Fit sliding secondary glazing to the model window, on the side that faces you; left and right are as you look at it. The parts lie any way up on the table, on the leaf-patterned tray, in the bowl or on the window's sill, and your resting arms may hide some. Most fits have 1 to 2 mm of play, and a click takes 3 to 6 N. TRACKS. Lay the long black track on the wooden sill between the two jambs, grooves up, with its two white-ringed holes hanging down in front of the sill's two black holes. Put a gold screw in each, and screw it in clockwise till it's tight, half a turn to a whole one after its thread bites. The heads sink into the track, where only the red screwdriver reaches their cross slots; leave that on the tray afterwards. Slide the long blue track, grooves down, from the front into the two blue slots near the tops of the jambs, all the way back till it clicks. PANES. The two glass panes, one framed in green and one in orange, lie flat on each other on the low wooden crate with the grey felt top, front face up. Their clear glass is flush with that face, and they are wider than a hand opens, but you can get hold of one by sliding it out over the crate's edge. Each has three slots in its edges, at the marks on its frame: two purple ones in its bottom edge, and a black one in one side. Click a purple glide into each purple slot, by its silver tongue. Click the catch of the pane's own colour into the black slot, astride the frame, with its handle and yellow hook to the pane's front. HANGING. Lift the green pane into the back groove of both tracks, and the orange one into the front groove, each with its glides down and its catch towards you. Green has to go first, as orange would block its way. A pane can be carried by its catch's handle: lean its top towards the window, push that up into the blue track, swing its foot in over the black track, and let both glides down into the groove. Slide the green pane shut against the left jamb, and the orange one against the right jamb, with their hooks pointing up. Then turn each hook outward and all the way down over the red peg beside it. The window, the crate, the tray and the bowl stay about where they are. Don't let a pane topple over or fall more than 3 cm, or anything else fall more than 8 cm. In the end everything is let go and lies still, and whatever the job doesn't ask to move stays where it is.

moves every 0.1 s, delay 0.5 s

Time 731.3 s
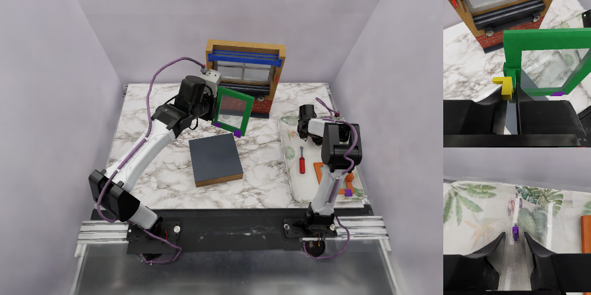C560 R627733395587546514517499401030 L496666386543552574588493453012

R501499500501500500470
R500498501501499500470
R500498501501499500481
R500498501501499500493
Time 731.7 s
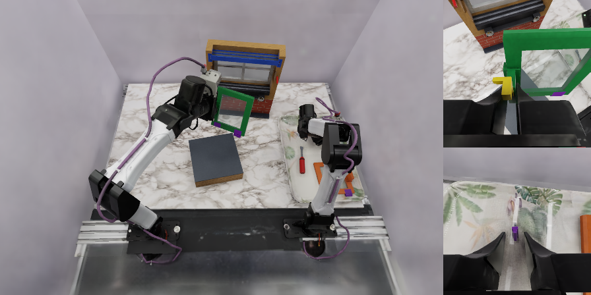C560 R627733395587547514516499401030 L496666386543552574588493453012

R500498501501500500493
R500498500500500500493
hold
hold
